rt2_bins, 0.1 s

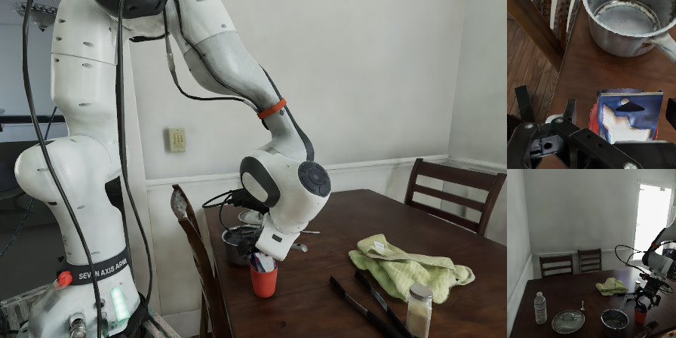R 340 -152 118, 21 63 -75, 95 -32 -1, 88. Camera -137 -623 498, 68 70 -22, 71 -71 -3

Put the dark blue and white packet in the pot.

0 128 128 128 128 128 128 0
